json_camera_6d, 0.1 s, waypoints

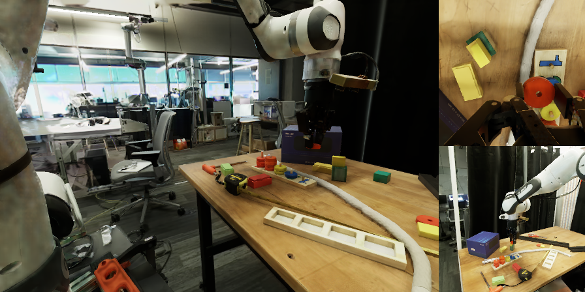R 264 -8 604, 0 98 20, -85 11 -51, 36. Camera 246, -3 -98 -22
{"arm": {"position": [0.264, -0.008, 0.604], "rotation": [0.522, 0.172, -0.835, -0.853, 0.105, -0.511], "gripper": 0.036}}

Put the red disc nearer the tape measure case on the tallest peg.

{"arm": {"position": [0.216, -0.014, 0.643], "rotation": [0.472, 0.176, -0.864, -0.881, 0.133, -0.454], "gripper": 0.000}}
